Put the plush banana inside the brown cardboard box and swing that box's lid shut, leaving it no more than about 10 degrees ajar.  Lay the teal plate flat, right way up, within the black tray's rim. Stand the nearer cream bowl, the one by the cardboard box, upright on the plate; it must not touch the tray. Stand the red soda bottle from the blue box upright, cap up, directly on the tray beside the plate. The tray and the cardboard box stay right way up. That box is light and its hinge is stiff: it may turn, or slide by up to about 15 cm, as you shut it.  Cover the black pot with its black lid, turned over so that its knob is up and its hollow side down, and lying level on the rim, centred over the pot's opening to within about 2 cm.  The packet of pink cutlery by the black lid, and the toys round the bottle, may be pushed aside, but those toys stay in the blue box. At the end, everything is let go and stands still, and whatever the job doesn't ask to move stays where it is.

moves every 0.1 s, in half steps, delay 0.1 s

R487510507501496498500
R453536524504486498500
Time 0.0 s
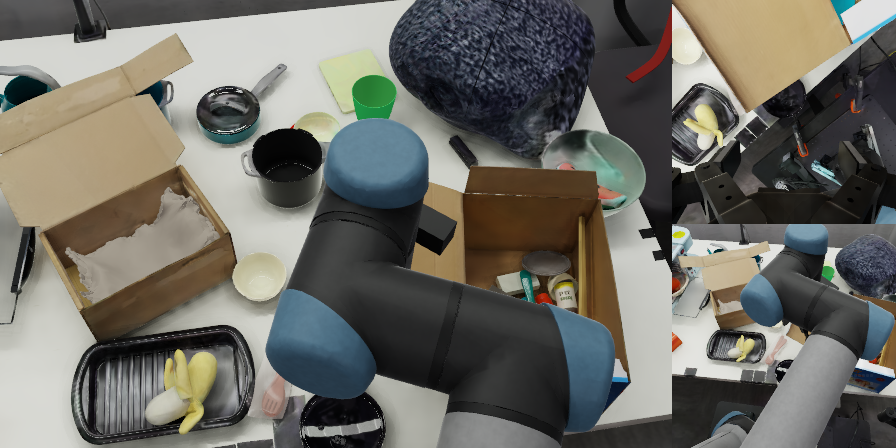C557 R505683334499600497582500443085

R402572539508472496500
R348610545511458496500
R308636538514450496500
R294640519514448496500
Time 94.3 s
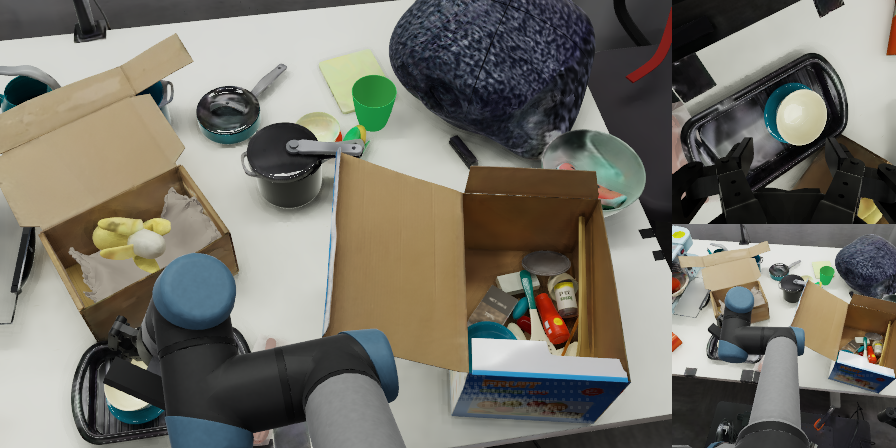C557 R440730345467594510411465530063

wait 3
R501504498
R501504498
R501504498
R500504497
R500504497
R500504497
hold
hold
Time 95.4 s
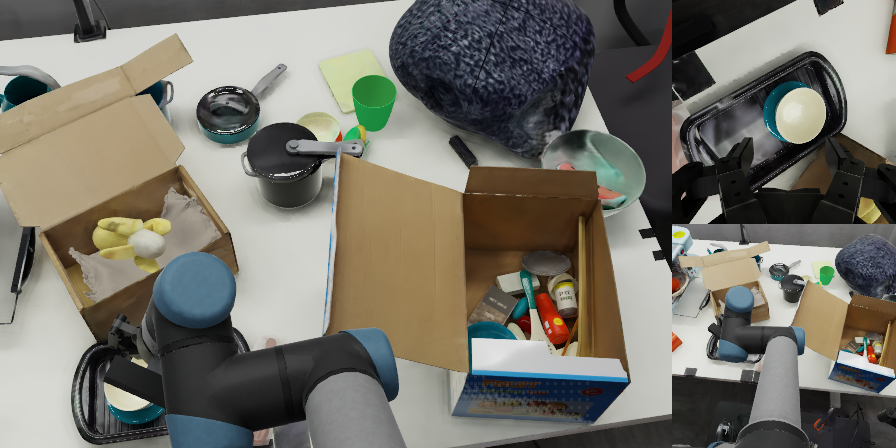C557 R440730345467594511411465530063

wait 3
R498498506499502502500
R494492523493508505500
R488486550485518509500
R482478583474528513500
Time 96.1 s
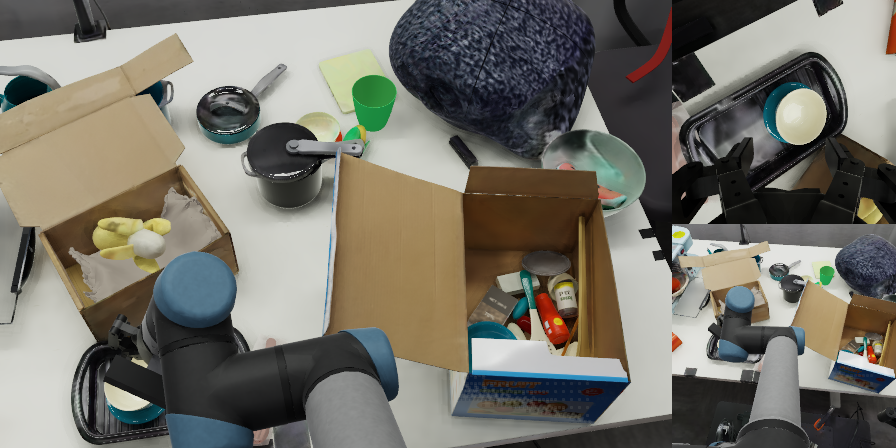C557 R440730346466594510412465532063

R477470618462540518500
R476466650453552524500
R478464677443560526500
R483464702435570530500
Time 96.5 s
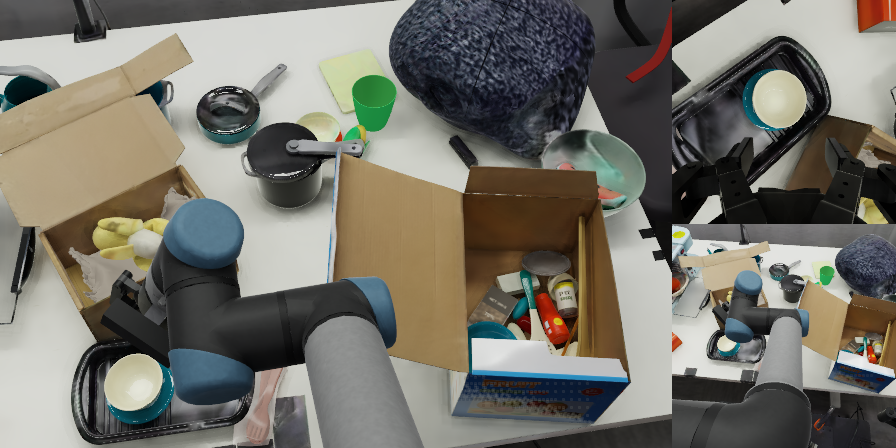C557 R437727360460592501422465552063

R491468719428574529500
R501474732422580530500
R511482735419580530500
R522490734418580529500
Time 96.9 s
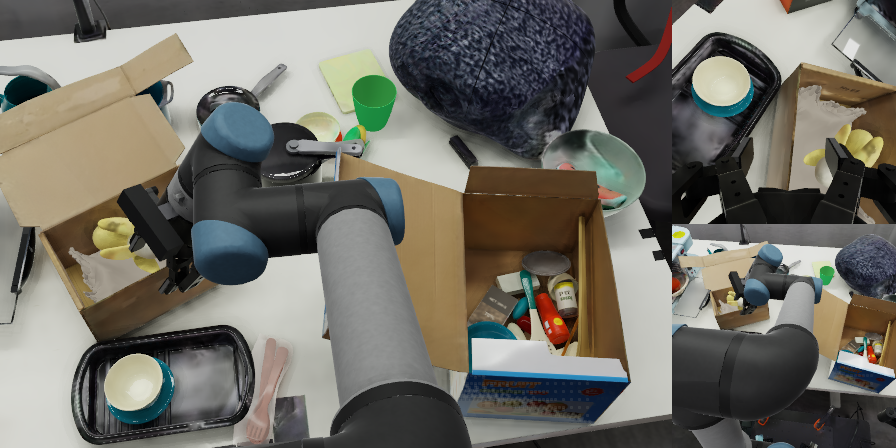C557 R435723386447584488447478582063

R532496724419578527500
R539504709423574525500
R546508689430566523500
R546512663438558519500
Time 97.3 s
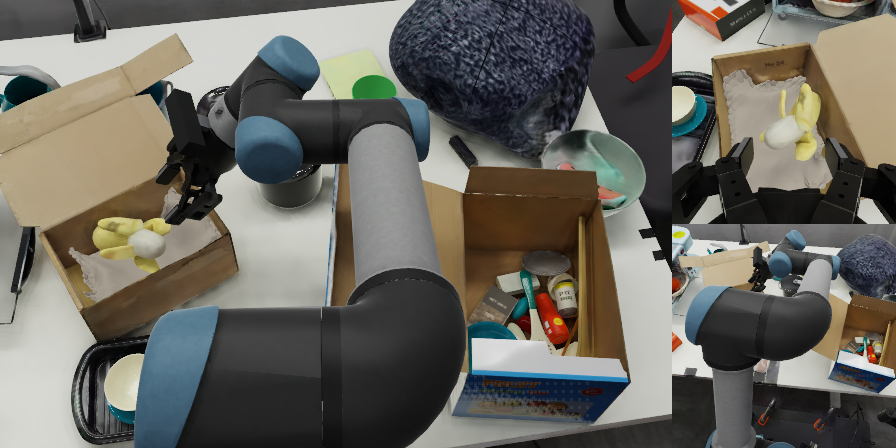C557 R439723412433572481477504597063

R541512631449546515500
R533508596463534511500
R524506563475522508500
R514502537486514504500
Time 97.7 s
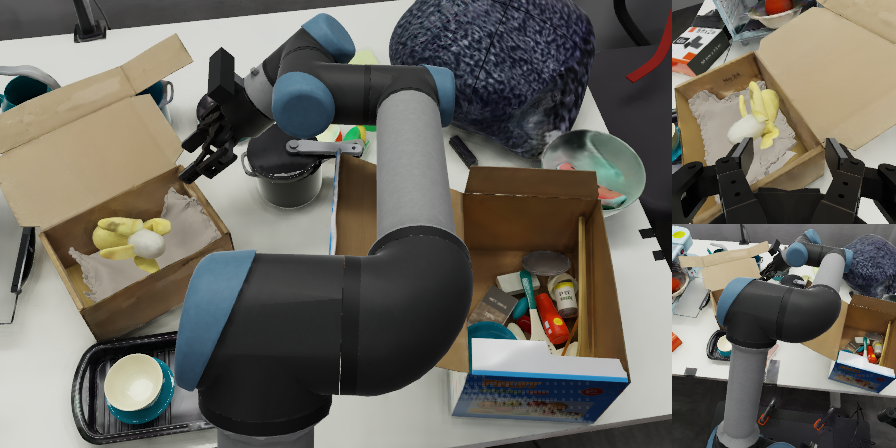C557 R443725427425564481494523597063

R509500520493508502500
R507498511
R505498507
R503498505
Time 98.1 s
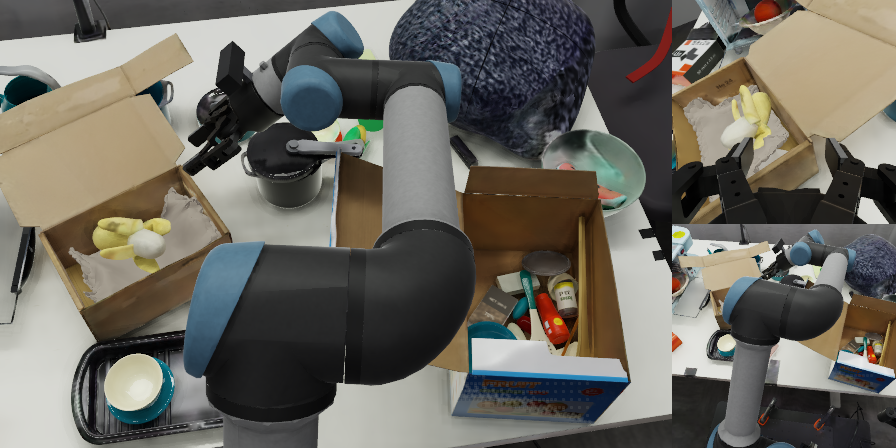C557 R444725429424562481497526597063

R502498504
R502498504
hold
hold
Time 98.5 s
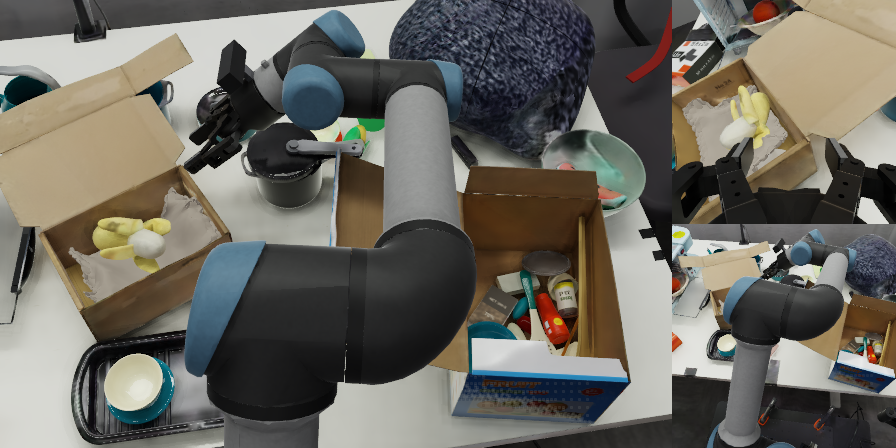C557 R444725429424562481498526597063

hold
R491504508493502505500
R470514537479512514500
R444528573460524527500
R424544603443534536500
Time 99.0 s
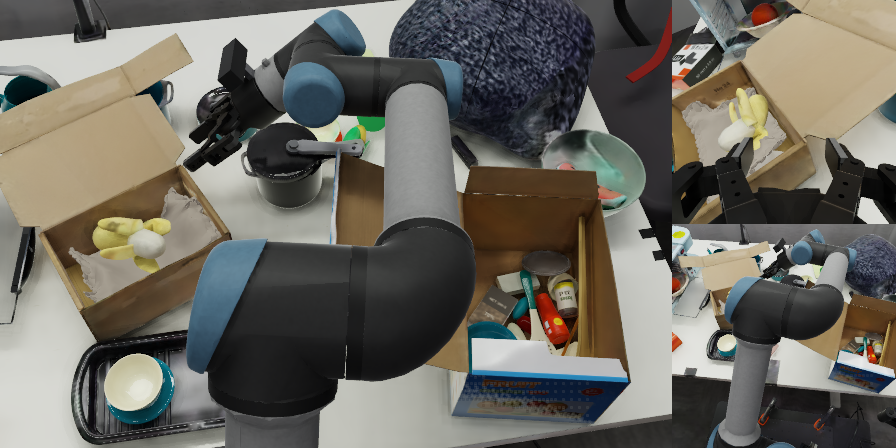C557 R443725431422560481499529596063

R417554616435540540500
R428550602438534535500
R448538571454526525500
R468524543472516516500
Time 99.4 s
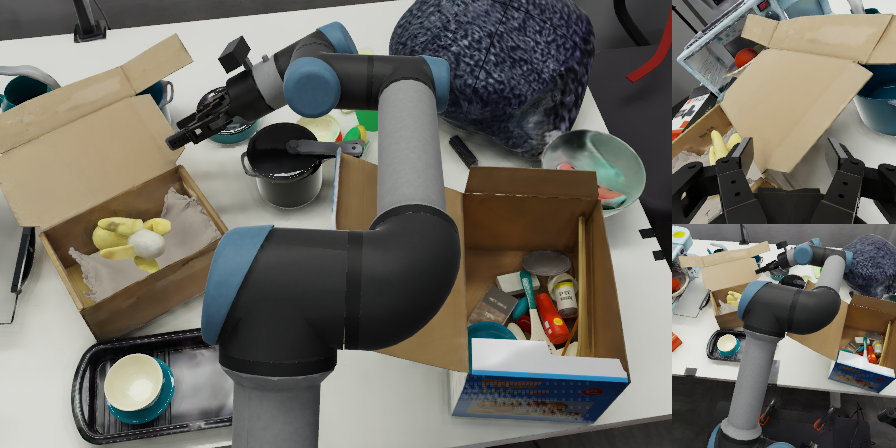C557 R434731445411541481507554584063

R481514521485508509500
R488508508493504505500
R492504504
R494502501
